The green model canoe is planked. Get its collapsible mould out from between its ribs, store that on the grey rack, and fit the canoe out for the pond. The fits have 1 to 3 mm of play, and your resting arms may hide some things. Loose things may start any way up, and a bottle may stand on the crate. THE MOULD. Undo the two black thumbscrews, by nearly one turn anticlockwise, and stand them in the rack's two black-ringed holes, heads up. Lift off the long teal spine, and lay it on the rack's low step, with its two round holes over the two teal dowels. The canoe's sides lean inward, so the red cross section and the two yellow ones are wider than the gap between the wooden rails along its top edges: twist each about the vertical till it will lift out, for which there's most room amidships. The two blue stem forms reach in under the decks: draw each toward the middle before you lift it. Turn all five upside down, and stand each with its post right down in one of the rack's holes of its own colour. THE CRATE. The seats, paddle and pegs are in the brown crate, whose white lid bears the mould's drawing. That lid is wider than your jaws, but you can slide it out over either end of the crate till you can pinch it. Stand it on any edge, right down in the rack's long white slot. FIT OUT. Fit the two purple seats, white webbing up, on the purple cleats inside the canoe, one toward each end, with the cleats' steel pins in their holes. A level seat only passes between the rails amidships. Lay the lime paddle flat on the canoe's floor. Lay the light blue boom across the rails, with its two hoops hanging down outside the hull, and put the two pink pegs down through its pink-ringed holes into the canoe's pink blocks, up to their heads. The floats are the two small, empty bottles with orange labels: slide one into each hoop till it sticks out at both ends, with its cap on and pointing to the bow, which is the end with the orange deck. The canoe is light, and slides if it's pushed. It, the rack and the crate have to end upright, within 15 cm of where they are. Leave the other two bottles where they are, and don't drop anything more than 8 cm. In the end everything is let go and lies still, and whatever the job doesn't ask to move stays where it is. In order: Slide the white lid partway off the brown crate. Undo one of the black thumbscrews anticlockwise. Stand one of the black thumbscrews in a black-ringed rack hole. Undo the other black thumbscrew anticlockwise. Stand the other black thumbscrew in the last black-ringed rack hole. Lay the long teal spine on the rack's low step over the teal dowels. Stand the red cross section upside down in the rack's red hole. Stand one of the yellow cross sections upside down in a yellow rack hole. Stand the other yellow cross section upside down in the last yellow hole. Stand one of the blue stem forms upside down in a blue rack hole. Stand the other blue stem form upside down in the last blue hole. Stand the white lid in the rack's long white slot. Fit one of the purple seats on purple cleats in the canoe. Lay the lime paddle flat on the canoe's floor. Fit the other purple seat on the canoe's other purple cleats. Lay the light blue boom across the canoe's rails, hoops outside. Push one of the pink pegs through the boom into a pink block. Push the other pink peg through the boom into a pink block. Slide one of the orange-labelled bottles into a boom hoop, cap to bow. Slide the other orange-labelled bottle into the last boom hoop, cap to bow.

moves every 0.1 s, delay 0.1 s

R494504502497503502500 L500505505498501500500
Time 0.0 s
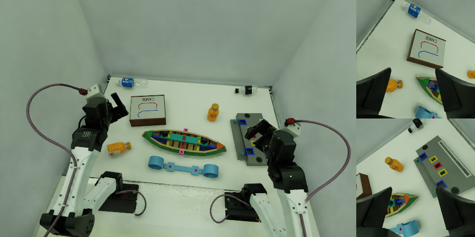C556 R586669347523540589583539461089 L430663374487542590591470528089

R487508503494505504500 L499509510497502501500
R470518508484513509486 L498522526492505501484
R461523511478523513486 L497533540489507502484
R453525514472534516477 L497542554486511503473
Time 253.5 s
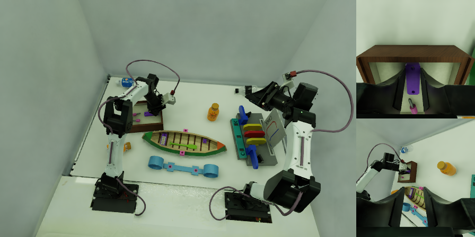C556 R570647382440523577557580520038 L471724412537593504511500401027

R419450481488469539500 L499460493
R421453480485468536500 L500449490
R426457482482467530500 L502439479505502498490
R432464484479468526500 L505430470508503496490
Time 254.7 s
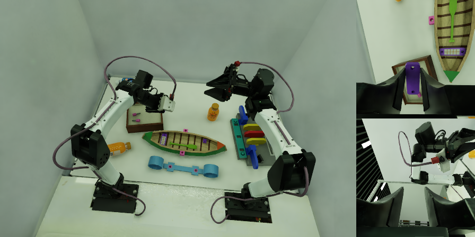C556 R525626372403494522494600501041 L486677384570569517476546415027

R497495501 L548415473539533472490
R497496502 L547414471539533472490
R497496502 L546414468539534472490
R498496501 L544412466539534472490
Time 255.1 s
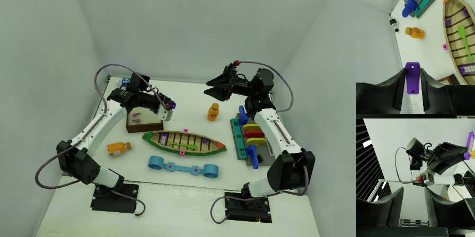C556 R525625373402493521493600501041 L499657375590543510469577445027

R499497500 L541416466537532473490
L538419465536531473490
L531426469532526476490
L525431473529523478490
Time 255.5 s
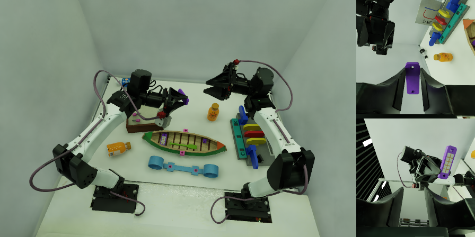C556 R525624373402493520493600502041 L511639366597520491478595479027

L517444481523516483490
L513452487518512487490
L508464493513507491490
L504471496509504493490
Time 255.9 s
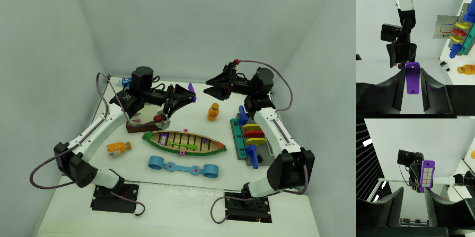C556 R525624373402493520493600502041 L515630361597511479488599496027

L502477498507501495490
L501479499505500496490
L501481500505500497490
L501481500504500497490
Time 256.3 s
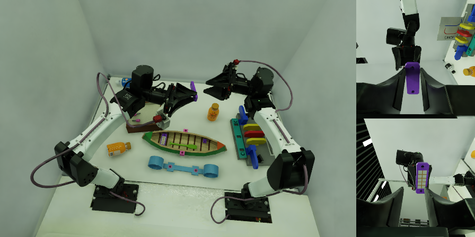C556 R525624373402493520493600502041 L515628360597510478490599498027

L501483500504500497490
L501490501
L501497501
hold
